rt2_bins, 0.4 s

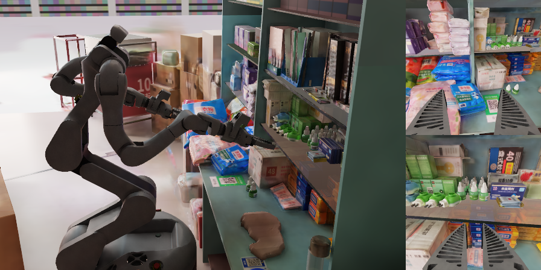R 667 -120 295, 91 13 -38, 14 -99 0, 33. L 339 261 303, 92 0 -39, -1 -100 -2, 119. Base. Camera 217 -1794 966, 8 94 -34, 100 -9 0

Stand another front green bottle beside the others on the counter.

0 168 117 155 127 127 130 183 128 128 128 128 128 128 3 128 128 128
